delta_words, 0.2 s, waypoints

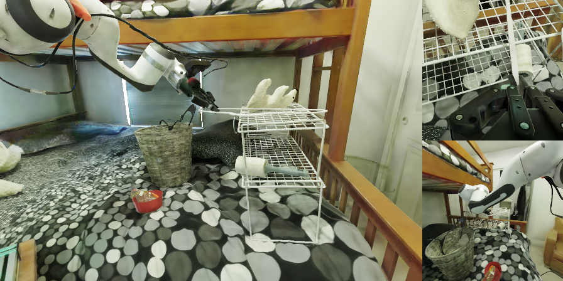R 17 138 837, 72 61 -33, -44 4 -90, 9. Camera 510, 0 30 95, 100 1 0

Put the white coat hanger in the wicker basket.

R left 76 up 98 away 14 tipaway 11 ccw 7 tipleft 1 close 9
